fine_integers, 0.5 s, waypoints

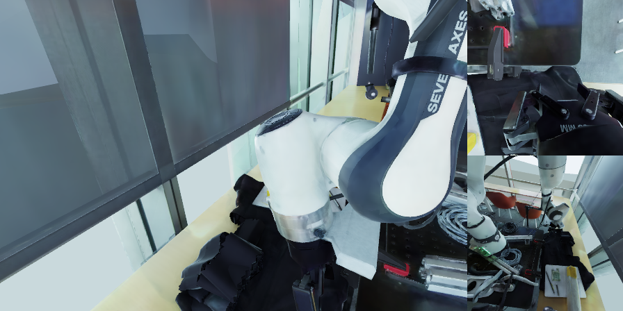R 370 276 93, -24 -4 -97, -7 100 -2, 89. Camera 318 568 515, 56 -72 -41, -81 -58 -9
37039,27607,9347,959,-28987,452,8900

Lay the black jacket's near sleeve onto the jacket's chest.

36842,29012,8301,901,-28991,24,8899
